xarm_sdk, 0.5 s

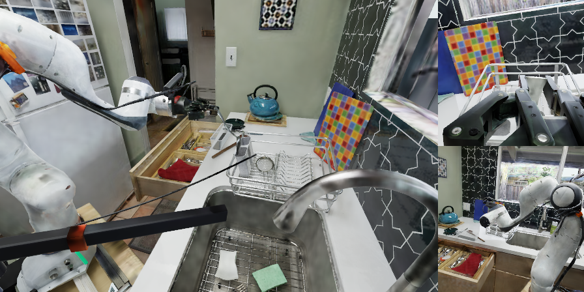R 537 -197 533, 49 -87 -7, -86 -48 -17, 25. Camera -7 -683 796, 66 57 -49, 65 -76 0
arm.set_servo_cartesian([537.4, -196.7, 533.0, -111.9, -79.6, -128.9])
arm.set_gripper_position(240)

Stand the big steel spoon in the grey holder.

arm.set_servo_cartesian([548.4, -206.4, 471.9, -111.8, -79.6, -128.8])
arm.set_gripper_position(0)
